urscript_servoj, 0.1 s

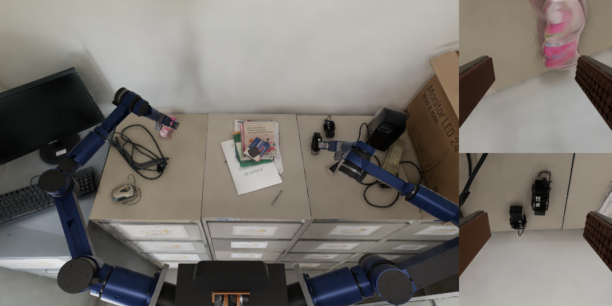R joints 25 7 -121 -96 -80 65, 527 -416 197, 57 -7 -82, 12 99 -1, 74. L joints -12 47 -57 83 -66 -7, 705 299 125, 48 -7 -87, 39 91 14, 67. Camera -91 -1 1134, 53 1 -85, 1 -100 -1
servoj([0.4311, 0.1160, -2.1047, -1.6718, -1.3888, 1.1298]) # right
rq_move(5) # right
servoj([-0.2154, 0.8156, -0.9960, 1.4557, -1.1602, -0.1251]) # left
rq_move(30) # left

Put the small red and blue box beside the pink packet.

rq_move(0) # right
servoj([-0.2836, 0.8309, -1.1640, 1.5683, -1.2107, -0.1552]) # left
rq_move(70) # left
